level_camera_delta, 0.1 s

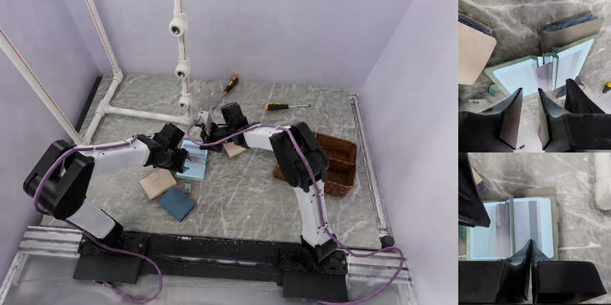R -83 860 549, -85 51 12, 14 1 99, 0. L -135 860 478, 11 91 40, 24 -41 88, 24. Camera 910, 2 85 52, 100 -2 0

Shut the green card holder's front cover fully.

R499500498499500500500 L506492512523502494509
